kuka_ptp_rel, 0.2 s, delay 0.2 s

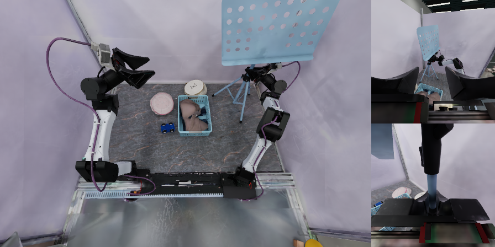R joints -20 123 93 70 -62 37, 550 -328 338, 63 72 30, 76 -66 -1, 18. L joints 3 70 80 39 58 -47, 279 160 564, 39 -83 40, -91 -40 5, 75. Camera -192 12 971, 50 0 -87, 4 -100 2

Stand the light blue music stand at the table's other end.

R: PTP_REL {A1 0.04, A2 -0.17, A3 0.17, A4 -0.44, A5 -0.06, A6 -0.11}
R: GRIP(0.0)
